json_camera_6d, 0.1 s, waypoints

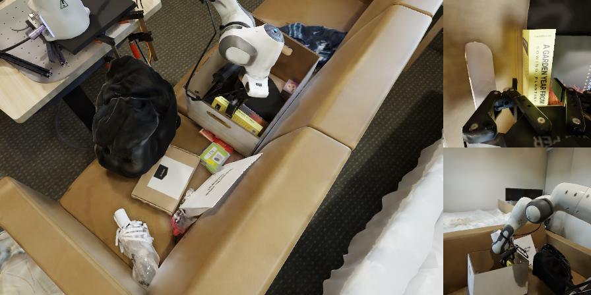R 42 -128 1051, -30 56 77, 52 -59 62, 60. Camera 1029, 0 -45 -89
{"arm": {"position": [0.042, -0.128, 1.051], "rotation": [-0.801, -0.588, 0.112, 0.517, -0.585, 0.625], "gripper": 0.060}}

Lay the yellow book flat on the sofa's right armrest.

{"arm": {"position": [0.043, -0.129, 1.051], "rotation": [-0.802, -0.586, 0.114, 0.517, -0.587, 0.623], "gripper": 0.060}}
